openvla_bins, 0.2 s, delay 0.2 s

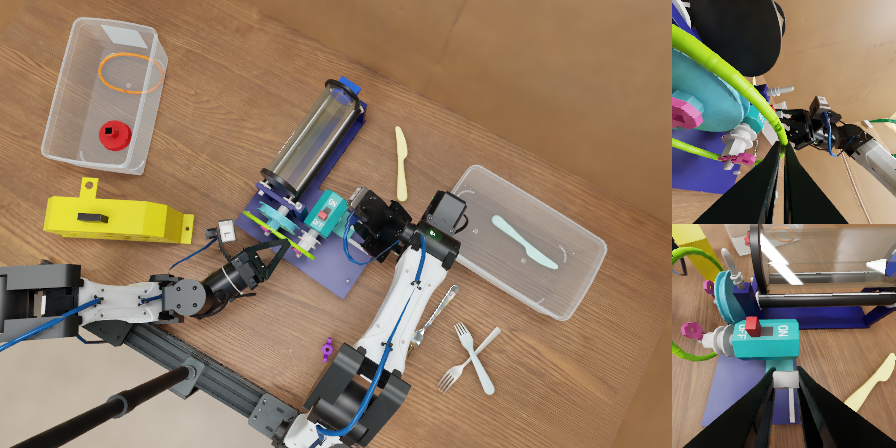R 41 -13 853, -60 -31 74, 57 -81 13, 22. L -96 38 805, 81 -56 16, 20 0 -98, 6. Camera 959, 0 -16 -99

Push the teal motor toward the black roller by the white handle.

128 128 128 128 128 128 0 129 126 130 128 129 129 0
